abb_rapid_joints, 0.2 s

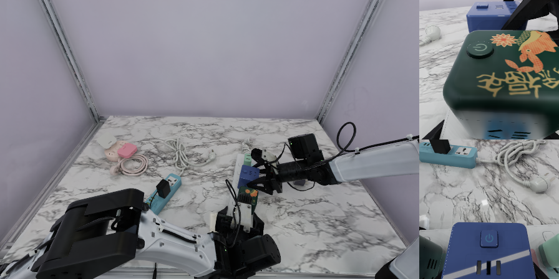R joints 23 98 43 10 -43 -33, 313 -146 69, 22 82 -52, 97 -26 0, 60. L joints -82 139 88 4 -61 -43, 215 -101 18, 91 -21 -35, -23 -97 -1, 79. Camera -90 1 575, 76 -1 -65, 0 -100 2
T_ROB_R: MoveAbsJ [23.2,98.5,43.0,10.4,-42.5,-33.5], vmax, fine, tool0;
T_ROB_R: g_MoveTo 60.0;
T_ROB_L: MoveAbsJ [-82.2,139.3,87.5,4.4,-60.8,-42.7], vmax, fine, tool0;
T_ROB_L: g_MoveTo 79.0;

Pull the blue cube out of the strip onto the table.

T_ROB_R: MoveAbsJ [23.0,95.7,44.5,10.4,-44.2,-33.9], vmax, fine, tool0;
T_ROB_R: g_MoveTo 18.8;
T_ROB_L: MoveAbsJ [-82.2,140.8,86.6,1.8,-57.9,-42.7], vmax, fine, tool0;
T_ROB_L: g_MoveTo 38.1;
